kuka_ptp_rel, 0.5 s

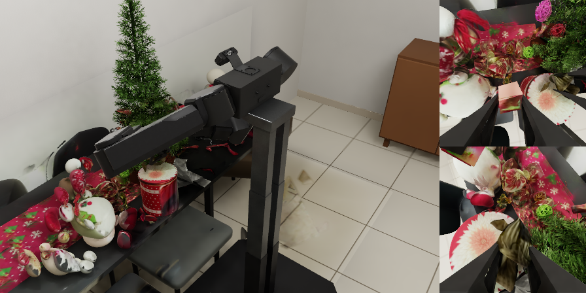R joints -26 -6 56 -87 -23 6 71, 454 198 968, 20 55 -81, 92 -39 -4, 38. L joints 63 -77 -94 128 85 44 -34, 449 333 1036, 46 -6 -89, -14 -99 0, 36. Torso joints 0. Base. Camera -717 1192 2069, 52 -64 -56, -78 -63 0

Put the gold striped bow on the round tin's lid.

R: PTP_REL {A1 -0.40, A2 0.52, A3 2.26, A4 1.40, A5 -0.62, A6 -0.79, A7 -1.85}
R: GRIP(31.7)
L: GRIP(31.5)
